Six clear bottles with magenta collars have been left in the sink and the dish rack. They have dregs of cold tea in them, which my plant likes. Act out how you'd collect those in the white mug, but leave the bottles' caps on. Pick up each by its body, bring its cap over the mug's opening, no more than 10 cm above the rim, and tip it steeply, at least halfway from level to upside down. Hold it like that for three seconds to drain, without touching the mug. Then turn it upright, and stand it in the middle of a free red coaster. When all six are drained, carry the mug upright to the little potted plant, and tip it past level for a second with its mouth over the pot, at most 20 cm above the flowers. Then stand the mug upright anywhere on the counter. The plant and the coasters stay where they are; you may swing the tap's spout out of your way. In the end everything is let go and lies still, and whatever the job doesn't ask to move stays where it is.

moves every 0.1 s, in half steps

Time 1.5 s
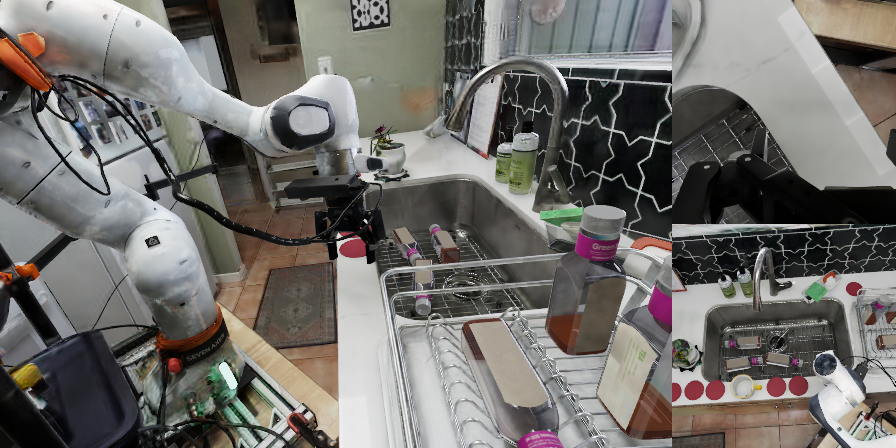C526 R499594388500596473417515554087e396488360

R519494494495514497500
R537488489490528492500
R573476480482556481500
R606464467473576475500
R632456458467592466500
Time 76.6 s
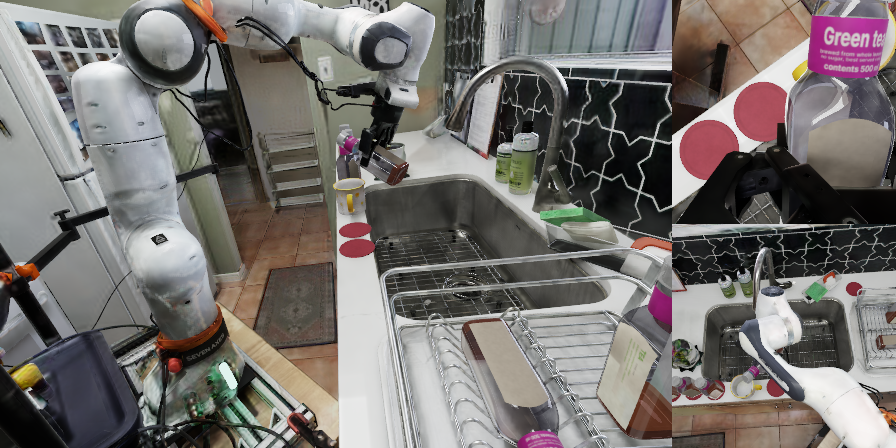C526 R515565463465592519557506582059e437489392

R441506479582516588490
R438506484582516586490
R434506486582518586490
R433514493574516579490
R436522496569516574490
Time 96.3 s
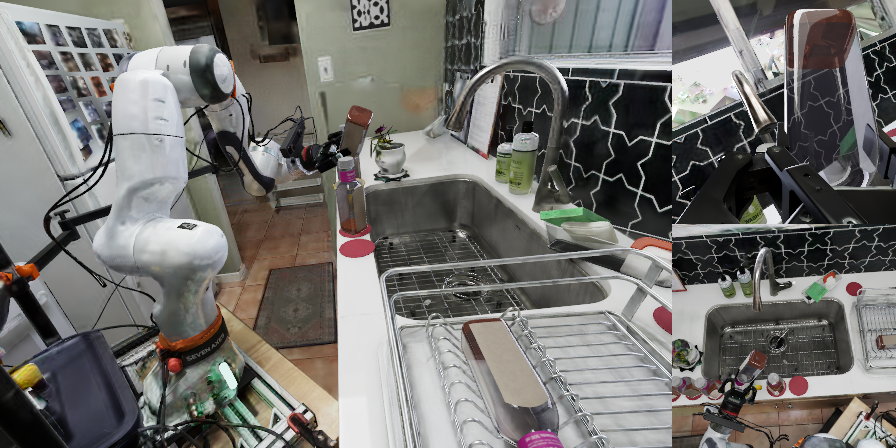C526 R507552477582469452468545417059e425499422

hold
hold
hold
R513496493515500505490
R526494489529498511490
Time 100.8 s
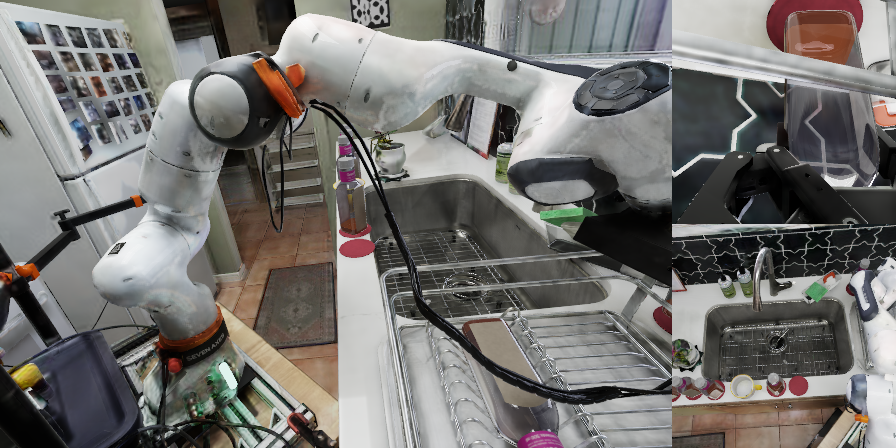C526 R626580346565574516475501597059e474511371

R502504498
R502504498
hold
hold
hold
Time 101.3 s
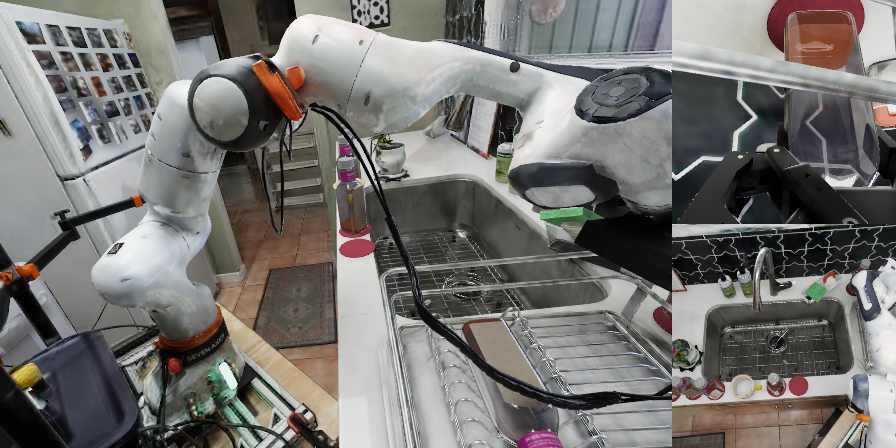C526 R626581346566573517475500597059e474511370

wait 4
R500506500
R500512500
R500512500500500500528
R500508500500500500528
R498504500500500500528
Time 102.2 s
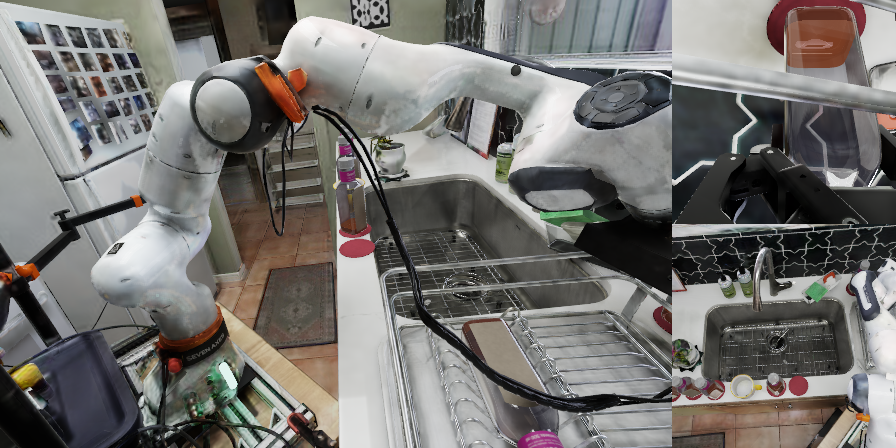C526 R626582346566573517475500597070e475512370

R498502500500500500521
R498502500500498500513
R496502501
R496504501
R496504501
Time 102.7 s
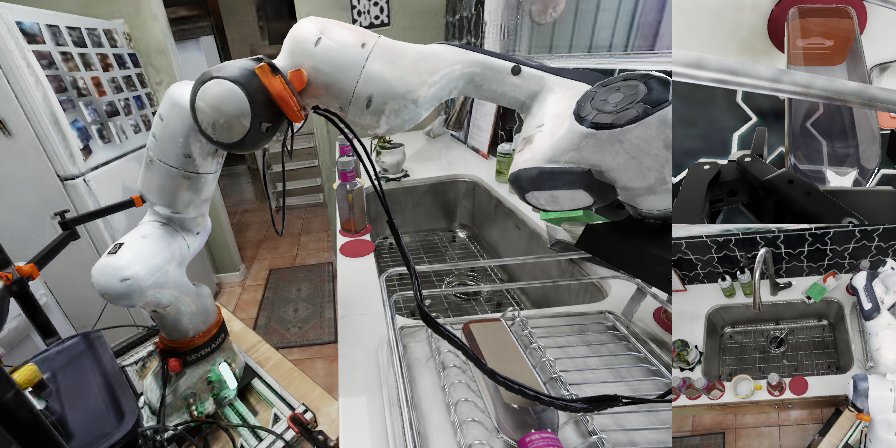C526 R626582346566573517475500597087e475512370

R496504501
R496502501
R496502501
R496502501
R496502501
R485478499
R477452496
R455420490
R432394487499496504500
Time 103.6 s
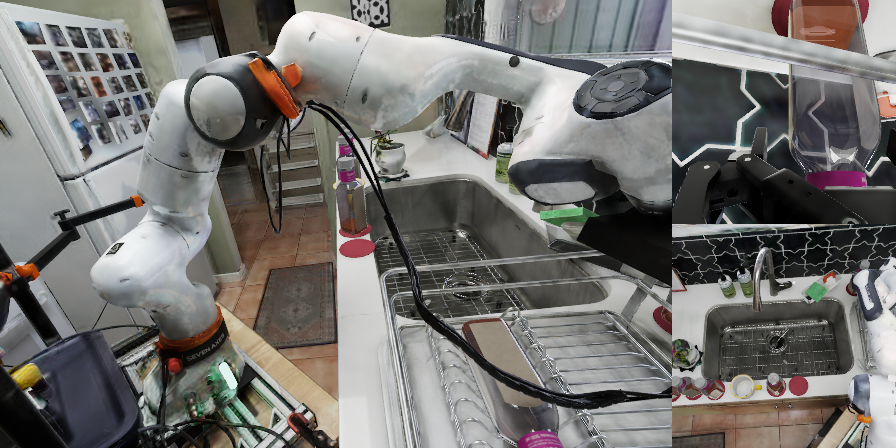C526 R626576345568572517475501597087e472510370

R404400476494484509500
R382416468489472514500
R352450449479452520500
R331478435472434524500
R317494427468426526500
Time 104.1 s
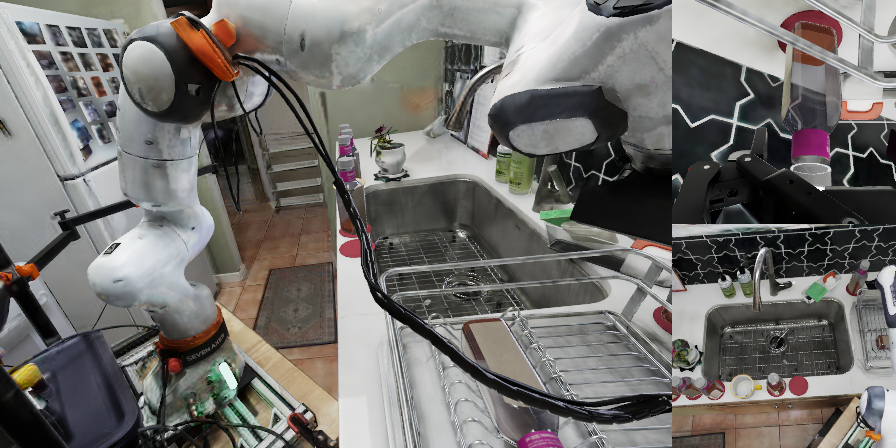C526 R607563337556578526450507586087e461500366

R310498425465422527500
R309498431465422527500
R311498437465422527500
R311498439466422527500
R313500436466422527500
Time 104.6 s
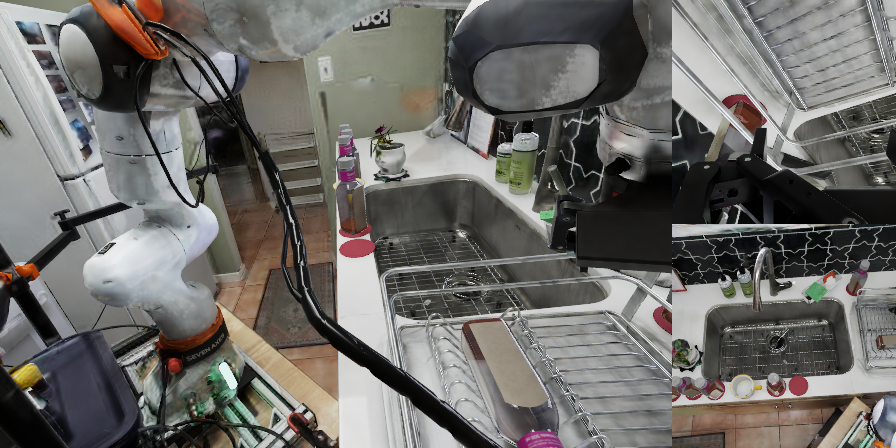C526 R574564323528591530412512547087e451495362

R323498437470426526500
R331496437474430525500
R358504450480442524500
R378512460484452521500
R414526478489468516500
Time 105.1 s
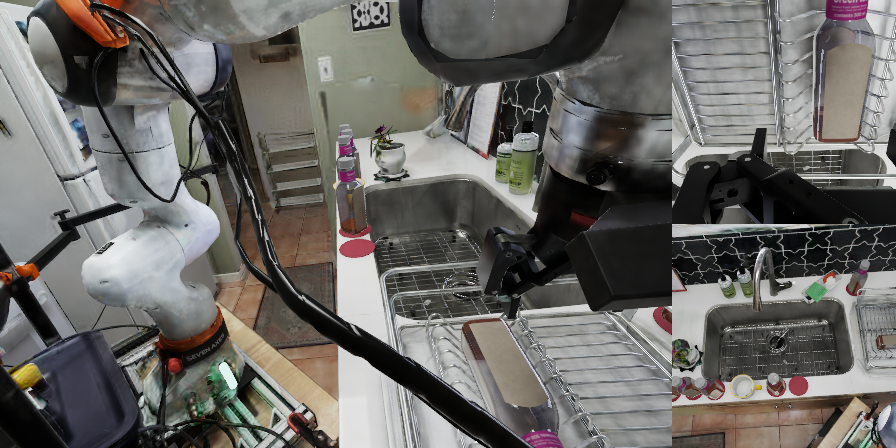C526 R551564314506597525400504508087e446492362

R437538490492480512500
R456528494493492507500
R468514494493498505500
R478500492493500503500
R482494491492502502500
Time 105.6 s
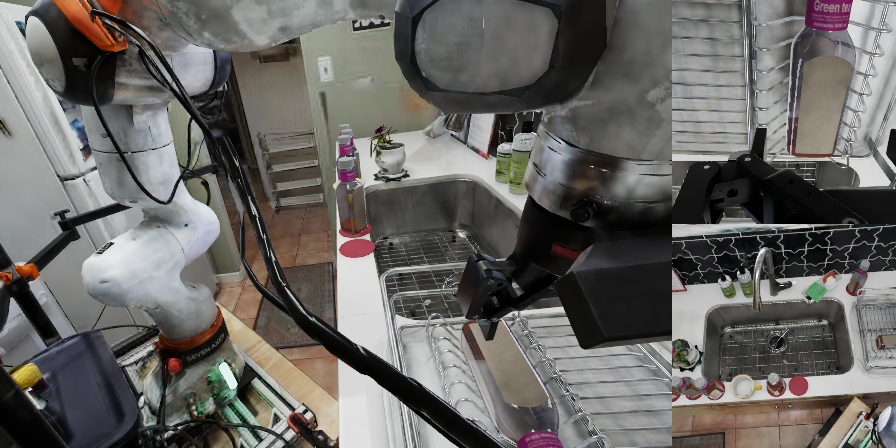C526 R545570314499597525400500498087e445492362

R484492493492502502500
R484494493492504502500
R487494494494504501500
R491496498
R496500499
